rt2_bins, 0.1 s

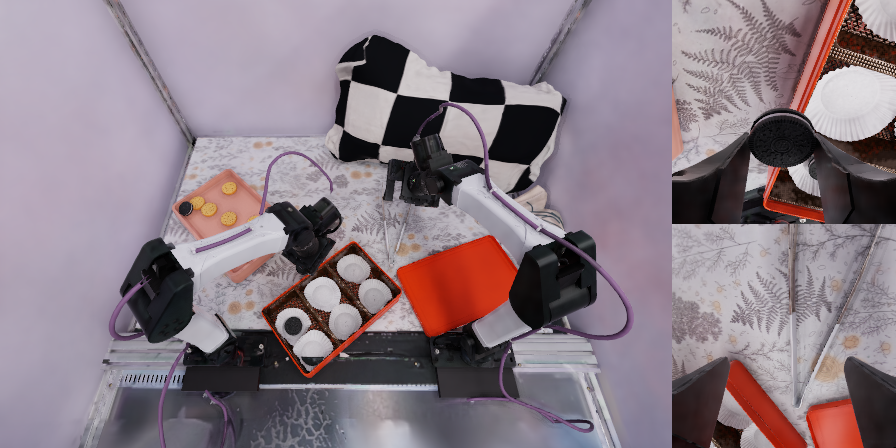R 364 -148 164, 56 21 -80, 0 -97 -25, 89. L 201 109 99, 22 -7 -97, -56 -82 -7, 45. Camera -122 12 857, 51 2 -86, 1 -100 -2

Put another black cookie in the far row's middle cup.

0 128 128 128 128 128 128 0 119 120 126 128 127 121 170
